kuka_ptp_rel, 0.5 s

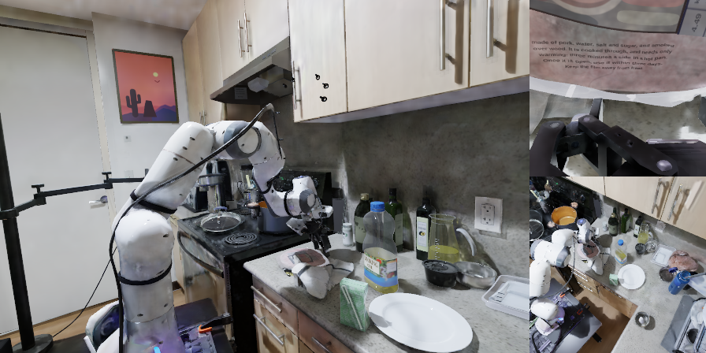R joints 11 36 6 -105 -21 151 41, 669 202 13, 22 -4 -97, 16 99 0, 88. Camera 30 -665 465, 41 91 -10, 91 -42 -7

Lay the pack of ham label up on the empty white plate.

PTP_REL {A1 0.25, A2 0.91, A3 -0.33, A4 0.19, A5 -0.23, A6 0.72, A7 0.29}
